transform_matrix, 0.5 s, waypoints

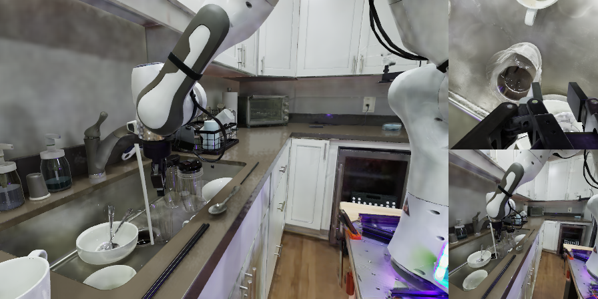R 641 7 11, 9 -18 -98, -47 86 -20, 32. Camera 239 534 278, 35 -91 -23, -93 -36 0
matrix: -0.875 -0.475 0.093 0.641 -0.484 0.857 -0.176 0.007 0.004 -0.199 -0.980 0.011; gripper: 0.032

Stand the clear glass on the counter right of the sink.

matrix: -0.864 -0.494 0.095 0.657 -0.503 0.846 -0.176 0.013 0.006 -0.199 -0.980 0.002
